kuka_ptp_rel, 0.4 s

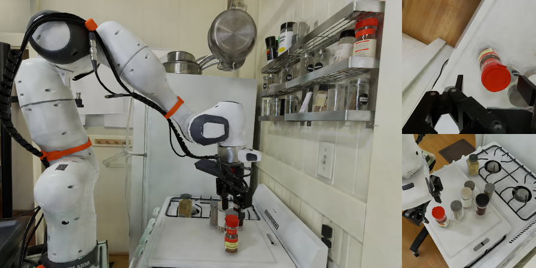R joints -6 -15 -6 -146 -3 135 -17, 444 -99 177, 8 -3 -100, -10 99 -4, 74. Camera 75 -609 467, 43 90 -7, 90 -42 5

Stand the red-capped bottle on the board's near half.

PTP_REL {A1 -0.21, A2 0.27, A3 0.19, A4 0.32, A5 -0.08, A6 -0.35, A7 -0.32}
GRIP(74.1)
